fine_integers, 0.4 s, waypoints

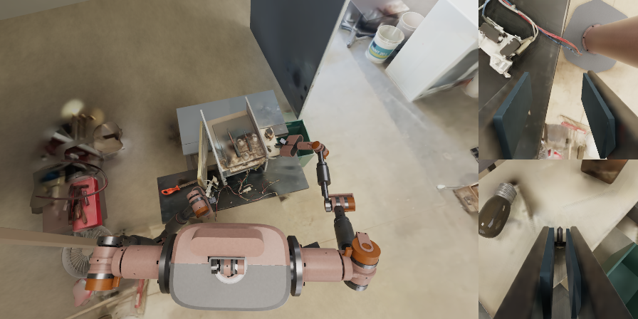R 665 -243 33, 35 60 -72, 87 -50 0, 7. L 256 149 136, 3 -8 -100, -90 -44 0, 34. Camera 18 -32 1353, 38 2 -92, 1 -100 -1
66489,-24347,3269,-22668,-13084,-9121,691,25632,14896,13561,26288,-16316,1071,3395

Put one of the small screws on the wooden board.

66541,-24210,3171,-22661,-13056,-9176,316,25684,14817,13566,26249,-16364,1112,3334
